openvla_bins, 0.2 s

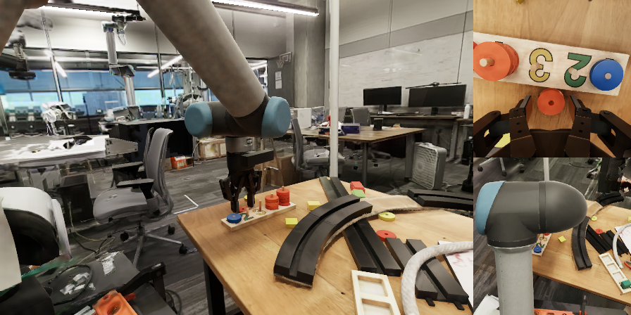R 18 131 691, 6 97 22, -76 18 -62, 47. Camera 302, -5 -97 -22

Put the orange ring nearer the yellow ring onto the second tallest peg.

128 126 127 128 128 128 142
